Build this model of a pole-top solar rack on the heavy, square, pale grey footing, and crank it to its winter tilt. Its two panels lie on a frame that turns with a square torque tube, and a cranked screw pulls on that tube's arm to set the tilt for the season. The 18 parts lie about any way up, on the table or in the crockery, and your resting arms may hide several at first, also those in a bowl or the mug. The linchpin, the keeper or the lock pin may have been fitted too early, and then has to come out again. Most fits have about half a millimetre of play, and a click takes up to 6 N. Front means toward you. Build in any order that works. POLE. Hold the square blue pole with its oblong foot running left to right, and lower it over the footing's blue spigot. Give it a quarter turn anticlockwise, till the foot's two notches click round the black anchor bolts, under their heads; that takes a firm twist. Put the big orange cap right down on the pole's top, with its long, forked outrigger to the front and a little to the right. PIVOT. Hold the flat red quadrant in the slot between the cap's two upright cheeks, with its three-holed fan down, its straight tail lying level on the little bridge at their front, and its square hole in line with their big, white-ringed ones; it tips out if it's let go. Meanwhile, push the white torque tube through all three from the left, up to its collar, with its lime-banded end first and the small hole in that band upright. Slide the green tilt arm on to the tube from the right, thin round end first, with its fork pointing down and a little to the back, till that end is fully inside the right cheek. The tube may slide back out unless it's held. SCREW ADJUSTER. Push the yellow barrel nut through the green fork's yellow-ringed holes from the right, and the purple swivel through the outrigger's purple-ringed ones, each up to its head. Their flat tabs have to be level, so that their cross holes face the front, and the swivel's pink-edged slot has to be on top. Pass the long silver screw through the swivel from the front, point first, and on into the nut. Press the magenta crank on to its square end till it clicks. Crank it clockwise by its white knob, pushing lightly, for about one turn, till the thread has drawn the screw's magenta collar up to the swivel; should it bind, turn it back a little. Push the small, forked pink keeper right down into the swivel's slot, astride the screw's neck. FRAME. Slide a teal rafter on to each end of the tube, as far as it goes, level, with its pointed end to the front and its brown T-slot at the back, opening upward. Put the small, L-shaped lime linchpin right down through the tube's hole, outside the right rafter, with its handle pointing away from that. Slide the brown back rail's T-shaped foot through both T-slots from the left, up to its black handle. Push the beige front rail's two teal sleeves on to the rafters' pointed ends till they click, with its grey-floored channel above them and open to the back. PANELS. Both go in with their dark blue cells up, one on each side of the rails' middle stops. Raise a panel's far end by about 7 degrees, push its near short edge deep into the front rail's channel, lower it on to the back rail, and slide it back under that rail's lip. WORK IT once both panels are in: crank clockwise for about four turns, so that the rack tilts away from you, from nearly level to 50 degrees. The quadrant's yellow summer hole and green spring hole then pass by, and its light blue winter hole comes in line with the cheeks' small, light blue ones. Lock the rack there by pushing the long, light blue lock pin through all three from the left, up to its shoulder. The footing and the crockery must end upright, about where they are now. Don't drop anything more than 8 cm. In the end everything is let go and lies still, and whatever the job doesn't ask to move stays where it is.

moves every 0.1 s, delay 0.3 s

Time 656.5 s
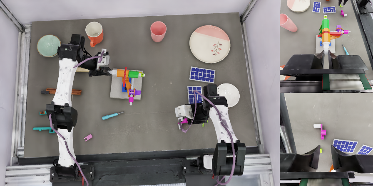C575 R560849315456590495483497598038 L465817357585553493493497400013

R499504490494500500500
R499502491495500500500
R500501494497500500500
R500500497
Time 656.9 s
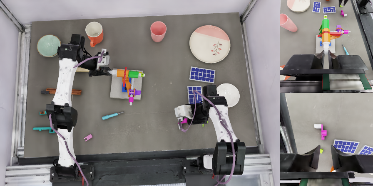C575 R560850314456590493483500599038 L465817357585553493493497400013

hold
hold
hold
hold
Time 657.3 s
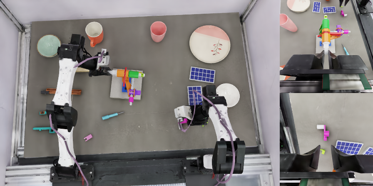C575 R560851312456589490483503599038 L465817357585553493493497400013

R500501501503501498500
R499503502504501496500
R497505503506501495500
R497504507509501495500
R497505509509502495500
R497506509509502496500
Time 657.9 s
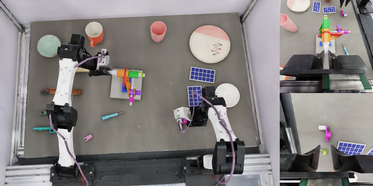C575 R559852310458590488483505598038 L465817357585553493493497400013

R497508511508501497500
R497509511507501498500
R498507513507501499500
R497507512506501499500
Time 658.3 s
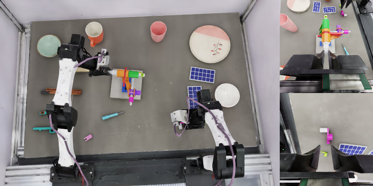C575 R558854308461591491483503599039 L465817357585553493493497400013

R498507510505500499500
R498508507503500499500
R498507506
R499506507
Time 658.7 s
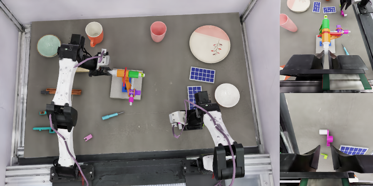C575 R557857308461592493484501599039 L465817357585553493493497400013

R500503508503500499500
R501502509504500499500
R501501509503500499500
R501501509503500499500
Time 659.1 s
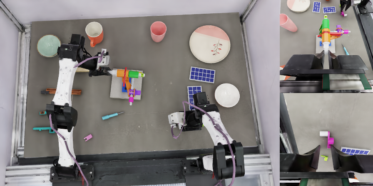C575 R556858308461592492483502599039 L465817357585553493493497400013

R501501507503500499500
R500500506
R500499505
R500499502
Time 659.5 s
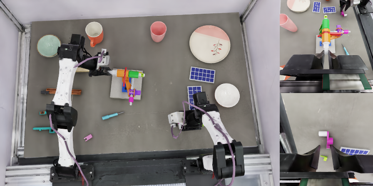C575 R556859309462592493484501599039 L465817357585553493493497400013

hold
hold
R500499500500500500461
R500499500500500500461
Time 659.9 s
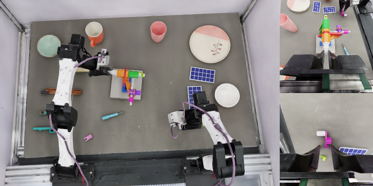C575 R556859310462592495483499599039 L465817357585553493493497400013

R500499500500500500475
R500499500500500500489
R499499500500500500489
R500499500500500500489
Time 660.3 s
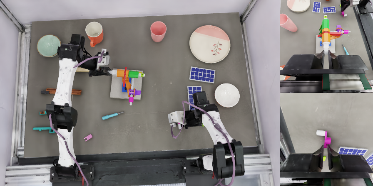C575 R556859310462592495483499599012 L465817357585553493493497400013

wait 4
R500482493496504499490
R500465486492508497490
R487460491495511497490
R474464498498512497490
R468476499498513497490
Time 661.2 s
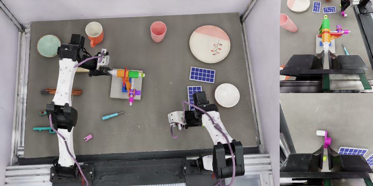C575 R556856309463593494486501599012 L465817357585553493493497400013

R465483500497513497490
R463484503499513497490
R462486504499511498490
R460486504500510498490
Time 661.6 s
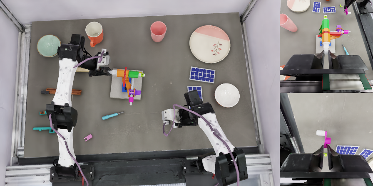C575 R547846308464593496492501600012 L465817357585553493493497400013

R459486506500510498490
R458486507501509498490
R457485506501509498490
R457486505501509498490
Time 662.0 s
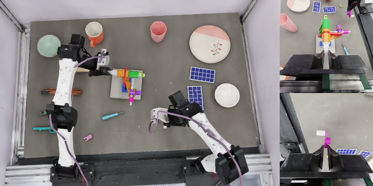C575 R536842307467594497497502600012 L465817357585553493493497400013

R459486504501508498490
R459486503500508497490
R459487502500507497490
R461487502500507497490
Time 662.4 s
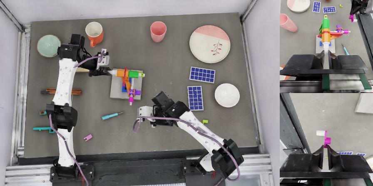C575 R521838307469595499501501600012 L465817357585553493493497400013

R460487502500505497490
R461487502500503498490
R463488503
R476493502
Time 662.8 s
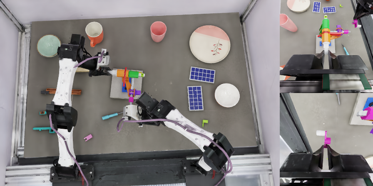C575 R508833306471596500504502600012 L465817357585553493493497400013

R482494508501500499490
R486495512
R484495516502498500490
R486497515
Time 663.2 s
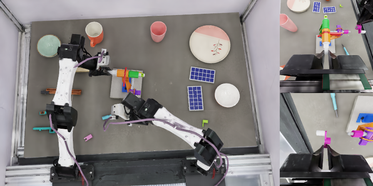C575 R498831306471596500504502600012 L465817357585553493493497400013

R491499514
R495499514502498501490
R496499516
R497499516
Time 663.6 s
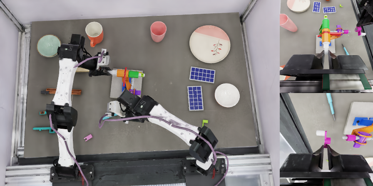C575 R494829309471596500504501600012 L465817357585553493493497400013

R496499517502499502490
R496499518
R496500514
R496499511
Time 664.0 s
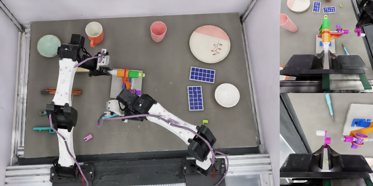C575 R493829310471596500503501600012 L465817357585553493493497400013

R496500508
R497500507
R496500507
R496500507
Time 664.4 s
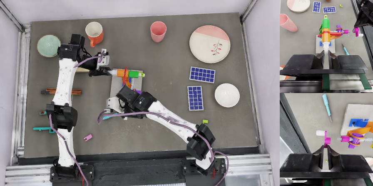C575 R493829313471596501504500600012 L465817357585553493493497400013

R497500507
R498500505
R498499502
R498499501
R498499500
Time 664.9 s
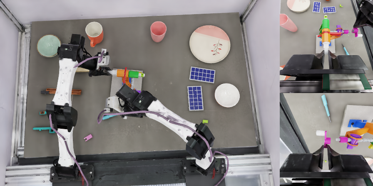C575 R493829314470596501503500600012 L465817357585553493493497400013

hold
hold
hold
R499500499500500498490
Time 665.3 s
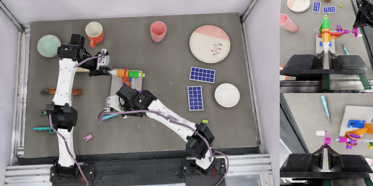C575 R492829314470595501502500600012 L465817357585553493493497400013

R500500498499500497490
R500500498499500495490
R504501498498500494490
R505501497498500493490
R506501497498500493490
R506501497499500493490
R507501497499500492490
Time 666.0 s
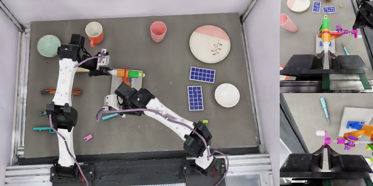C575 R491829316471596500502501600012 L465817357585553493493497400013

R507500497499500492490
R506500497499499492490
R506501496499499492490
R507501495499499492490
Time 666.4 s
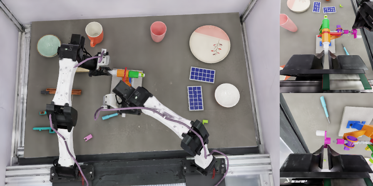C575 R490828316474597499503502600012 L465817357585553493493497400013

R507501495499499492490
R507500496499499492490
R506500497499499493490
R507501497499499493490
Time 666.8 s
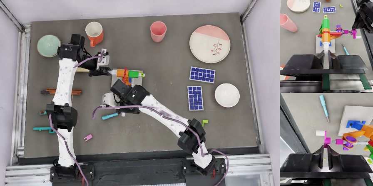C575 R490828317477597498502502600012 L465817357585553493493497400013

R507501499499499494490
R507501501499499494490
R507501502500499495490
R508501501500500495490
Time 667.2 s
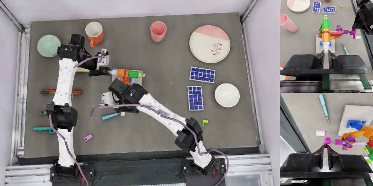C575 R490828317480598497502503600012 L465817357585553493493497400013

R509501500500500495490
R508500499500500495490
R508501499500500496490
R508501499500500496490
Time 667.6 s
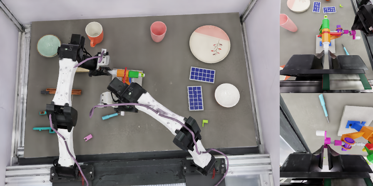C575 R489828318481598497502504600012 L465817357585553493493497400013

R509501499500500496490
R508501498500500496490
R506501498500500497490
R504501499
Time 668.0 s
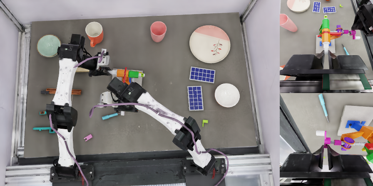C575 R490828318482598497502503600012 L465817357585553493493497400013

R502501499
R502501499
hold
hold
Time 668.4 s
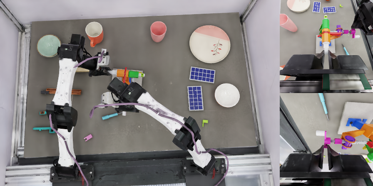C575 R491828318484599497502503600012 L465817357585553493493498400013

hold
hold
hold
hold
R499498500
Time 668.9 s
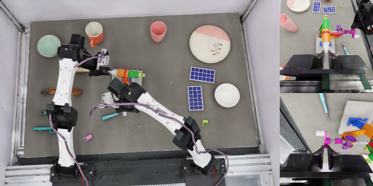C575 R491829318485599497502503600012 L465817357585553493493498400013

R498498500
R498498500501500500490
R498497499501500499490
R497497500
R496496500502501499490
R495496500
R495497499
R495498498
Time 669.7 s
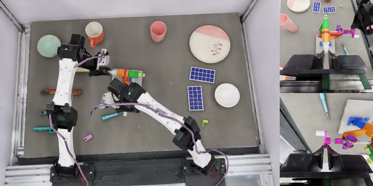C575 R492829318486599497502503600012 L465817357585553493493498400013

R496498499
R496498499
R496499499
R498502499
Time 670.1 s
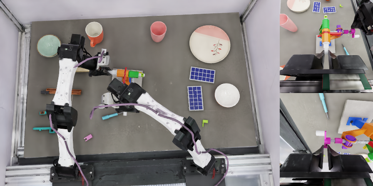C575 R492828318486599498502502600011 L465817357585553493493498400013

R500504499
R500504499
hold
hold
